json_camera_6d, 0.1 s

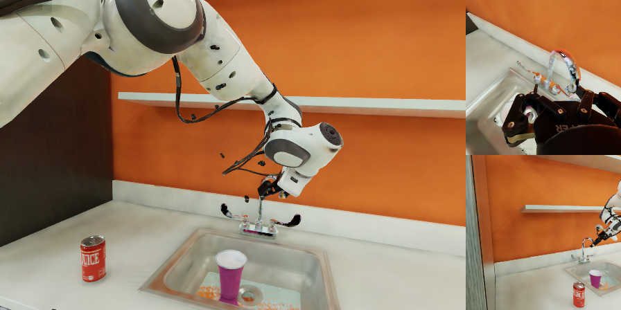R 139 148 808, -27 58 77, 94 -2 35, 88. Camera 548, 5 -99 -15
{"arm": {"position": [0.139, 0.148, 0.808], "rotation": [-0.221, -0.815, 0.537, 0.937, -0.023, 0.350], "gripper": 0.088}}

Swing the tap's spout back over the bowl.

{"arm": {"position": [0.067, 0.141, 0.788], "rotation": [-0.056, -0.810, 0.584, 0.991, 0.029, 0.134], "gripper": 0.088}}
